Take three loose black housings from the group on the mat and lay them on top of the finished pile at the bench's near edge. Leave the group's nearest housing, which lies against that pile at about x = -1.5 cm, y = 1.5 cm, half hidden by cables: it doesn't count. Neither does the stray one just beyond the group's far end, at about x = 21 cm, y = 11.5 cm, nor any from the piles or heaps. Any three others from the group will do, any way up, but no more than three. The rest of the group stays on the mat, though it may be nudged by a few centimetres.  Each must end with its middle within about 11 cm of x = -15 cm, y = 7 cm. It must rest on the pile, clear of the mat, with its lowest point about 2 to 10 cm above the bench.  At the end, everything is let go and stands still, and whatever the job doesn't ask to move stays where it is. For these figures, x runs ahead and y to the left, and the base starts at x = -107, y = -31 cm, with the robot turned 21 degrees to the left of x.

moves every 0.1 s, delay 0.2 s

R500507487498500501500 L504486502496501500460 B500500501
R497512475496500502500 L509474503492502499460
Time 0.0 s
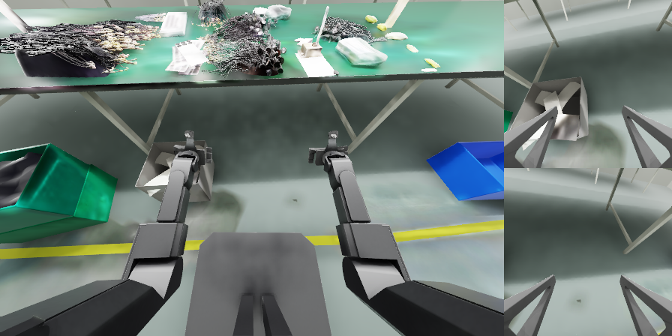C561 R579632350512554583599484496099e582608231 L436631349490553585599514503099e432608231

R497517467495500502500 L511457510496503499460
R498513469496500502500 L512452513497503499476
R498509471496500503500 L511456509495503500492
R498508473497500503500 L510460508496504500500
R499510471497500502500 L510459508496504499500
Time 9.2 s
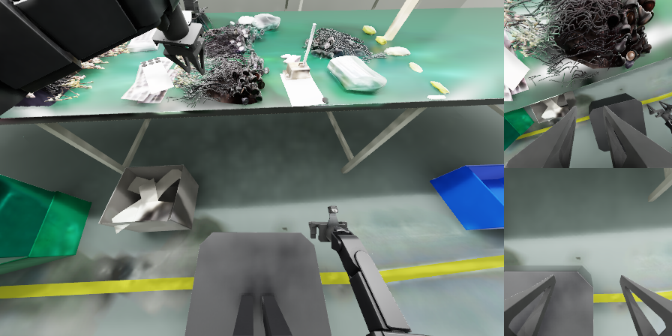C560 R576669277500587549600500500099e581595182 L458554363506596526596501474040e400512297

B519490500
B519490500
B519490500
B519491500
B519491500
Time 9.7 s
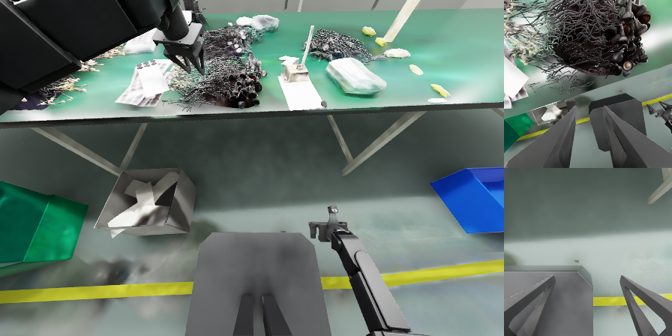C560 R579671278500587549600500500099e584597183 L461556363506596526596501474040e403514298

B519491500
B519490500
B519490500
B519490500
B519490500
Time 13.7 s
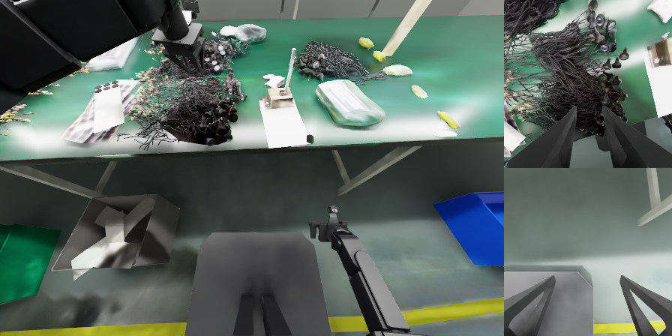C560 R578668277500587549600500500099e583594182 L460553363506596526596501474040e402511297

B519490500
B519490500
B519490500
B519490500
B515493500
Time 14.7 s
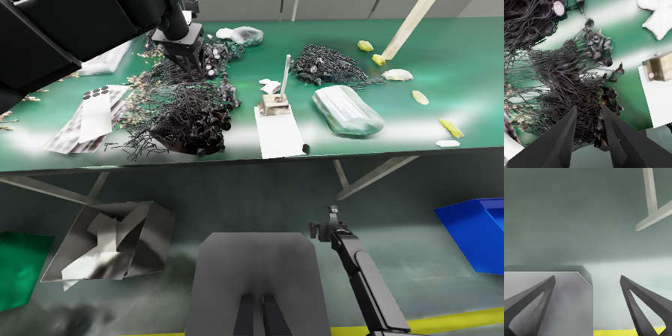C560 R576669277500587549600500501099e582595183 L457554362506596526597501475040e400512296

L512504503497507501500
L524509507493513503500
L531512510491515504500
L530511512491515505500e536482520
L525509513492513505500e537478518
L521506517494513507500
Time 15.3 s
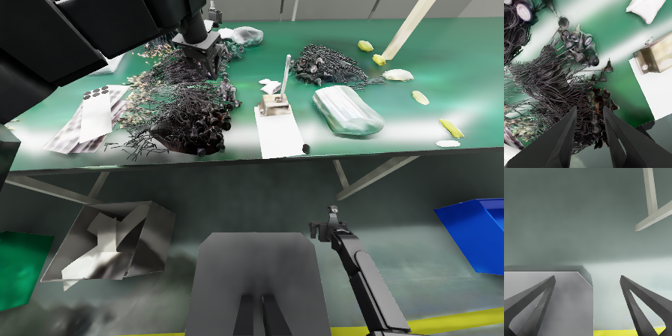C560 R576669277500587549600500501099e582595183 L468559363507599514589500455040e409512301

L524512514493511504500
L523515513494508503500
L513512508496504502500e527489508
L503516506e517489504
L496513506501499503500
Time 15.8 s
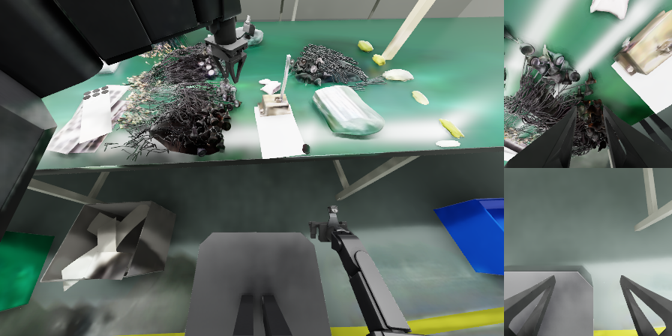C560 R576669277500587549600500501099e582595183 L482564368502600501576499435040e427507309

L501510505
L505511502
L504511500e511491502
L501511499e510488501
L494506503501501504500
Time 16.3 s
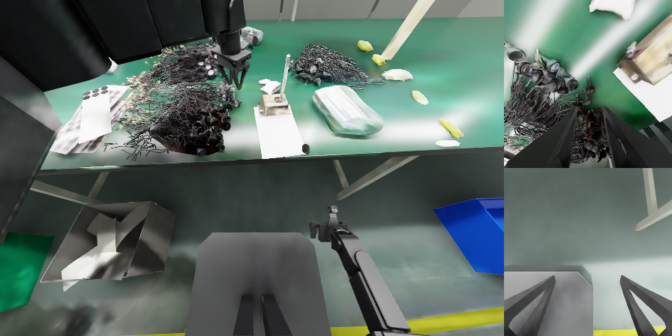C560 R576669277500587549600500501099e582595183 L484570370502600500576498435040e432506311

L498501504
L499505502
L500507501e507492500
L499505501e507491500
L497499502501500503500
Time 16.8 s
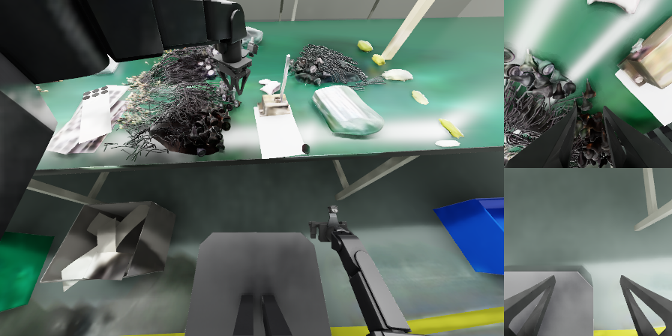C560 R576669277500587549600500501099e582595183 L484574369502600499576498435040e434504311

L499494504
L500495503
L500497503
L500497502
L500497502
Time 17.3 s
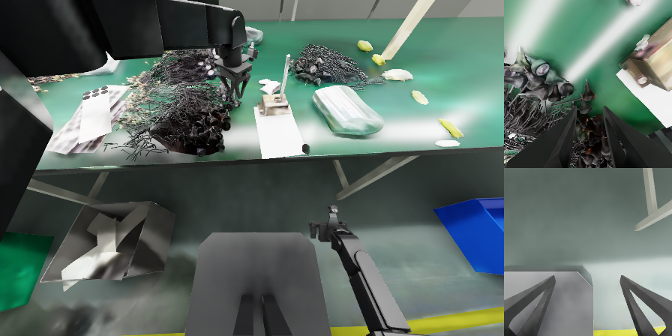C560 R576669277500587549600500501099e582595183 L484576369500600499576499435040e436503311

L500497501
L500498501
hold
hold
L501508501
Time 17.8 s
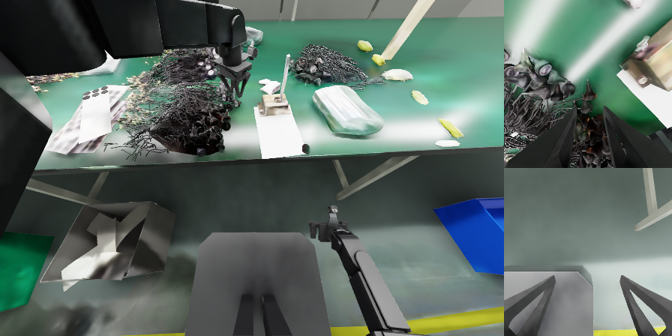C560 R576669277500587549600500501099e582595183 L483575369500600500576500435040e436503311

L502517501
L501523499
L500529496
L499525497e507507503
L498520498e508504502
L498513497
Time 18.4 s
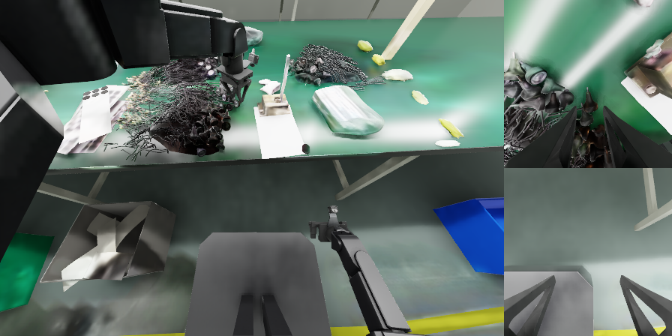C560 R576669277500587549600500501099e582595183 L484582371501600501576500435040e437506312

L499509498
L499507498
L499507497
L499506497
L500506497
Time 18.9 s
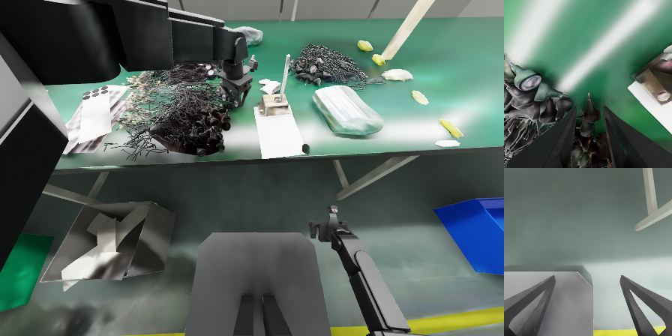C560 R576669277500587549600500501099e582595183 L484585371500600502576501435040e439507313

L499506497499500501495
L499506496499500501495
L500505496499500500490
L501502497499500500490
L500501498500500500490
L500500499500500500490
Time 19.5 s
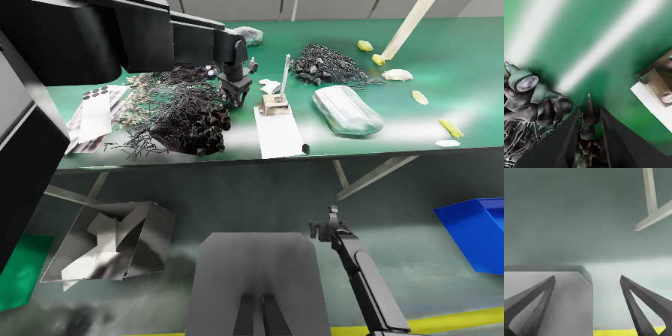C560 R576669277500587549600500501099e582595183 L484587371500600501576501435030e439507313

L500500498499501500495
L500500499500501500495
L500488498500500500495
L498476496500500500505
L499462495
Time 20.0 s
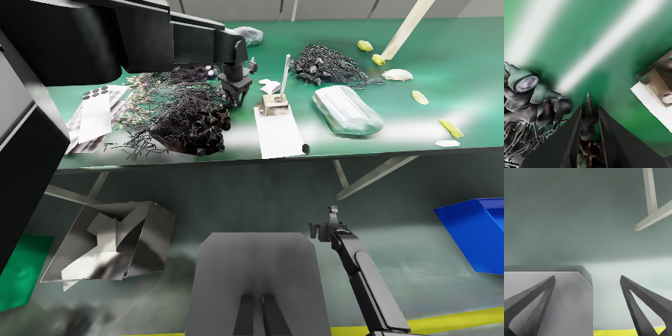C560 R576669277500587549600500501099e582595183 L484587370500600501576501435026e439506313

L495452498
L495466502
L499485502
L500497500
hold
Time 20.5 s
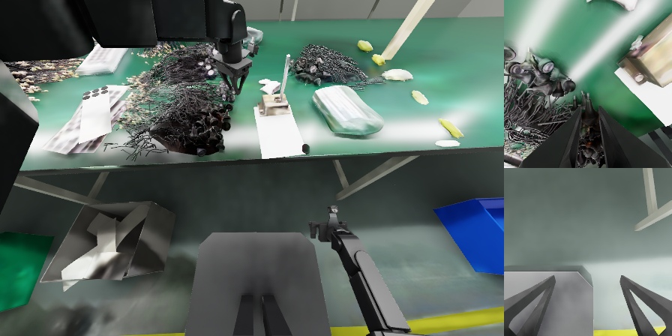C560 R576669277500587549600500501099e582595183 L484573369499600502576502435026e436498311

hold
hold
hold
hold
hold
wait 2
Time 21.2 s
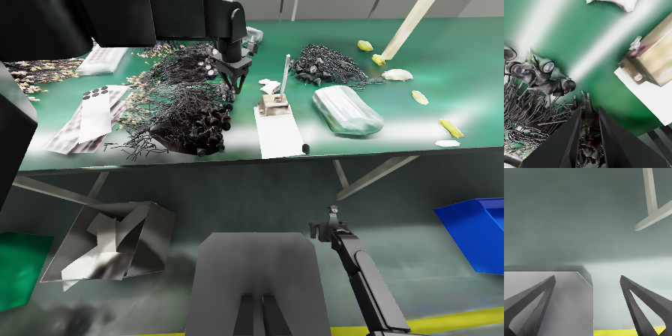C560 R576669277500587549600500501099e582595183 L483572369500600502576501435026e435498310

L490492493499498500500
L480484486499495500500
L472480483501495500500
L472478482502496500500
L475483480501497500500e474478484
L475491479500497501500e476482484
L470494480501496503500
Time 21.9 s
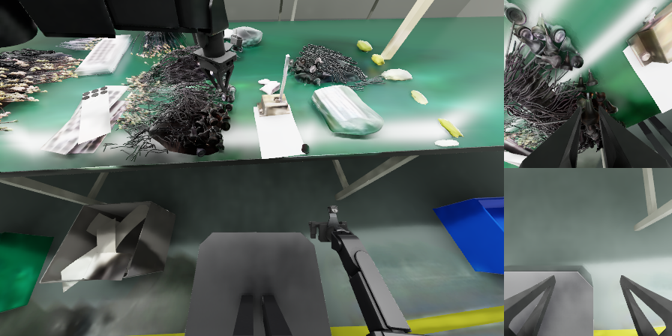C560 R576669277500587549600500501099e582595183 L472567361501600500582499442026e423493305

L471497480500496501500
L470498479500496501500
L471497479501496501500
L472497479501497501500
L470499480500496501500
